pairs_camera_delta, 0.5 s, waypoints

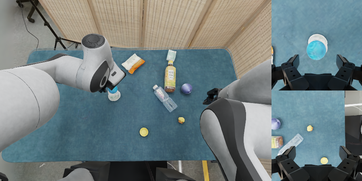R 261 91 535, -1 38 92, -10 92 -38, 85. L -129 -29 744, -1 37 93, -64 71 -29, 73. Camera 843, 1 -37 -93

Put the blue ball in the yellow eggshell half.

L: position x=+4 y=+18 z=+51 rotation rx=+0.0 ry=+0.2 rz=+0.5 grip=+1
